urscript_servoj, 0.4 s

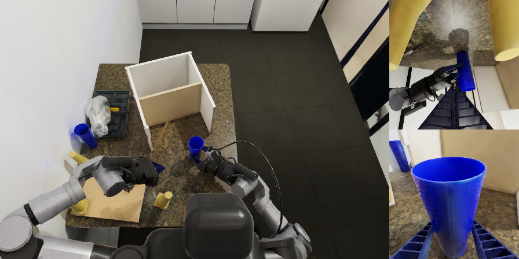R joints -21 -30 25 -108 -53 30 -112, 479 0 69, 65 72 -22, 74 -67 0, 58. L joints 80 115 93 -134 109 37 -77, 351 137 189, 35 -51 -79, 87 48 8, 5. Camera -33 40 1172, 49 -3 -87, -3 -100 2
servoj([-0.3708, -0.5242, 0.4341, -1.8823, -0.9320, 0.5220, -1.9492]) # right
rq_move(113) # right
servoj([1.4022, 2.0148, 1.6312, -2.3463, 1.9105, 0.6450, -1.3418]) # left
rq_move(243) # left

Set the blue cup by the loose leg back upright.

servoj([-0.3788, -0.5125, 0.4243, -1.9545, -0.8099, 0.5874, -1.9341]) # right
rq_move(144) # right
rq_move(255) # left
